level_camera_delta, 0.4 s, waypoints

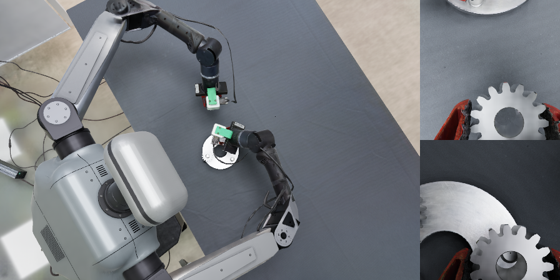R 56 1179 139, -47 87 17, 33 0 94, 42. L 11 1149 258, 4 86 -50, -100 -1 -9, 42. Camera 1231, 0 99 11, 100 0 0

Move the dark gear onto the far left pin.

R500503503500500500458 L500500500500500500458
